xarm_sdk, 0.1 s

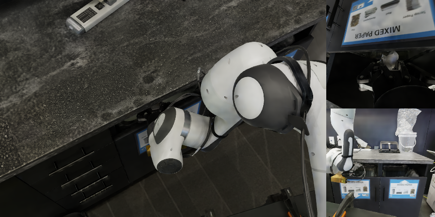R 645 194 -154, 86 -6 -51, 4 100 -5, 45. Camera 104 291 865, 45 -11 -89, -23 -97 0
arm.set_servo_cartesian([645.0, 193.9, -154.1, -174.6, 58.9, -177.8])
arm.set_gripper_position(435)

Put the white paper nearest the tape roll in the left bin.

arm.set_servo_cartesian([660.0, 203.0, -148.3, -175.7, 61.5, -178.3])
arm.set_gripper_position(58)
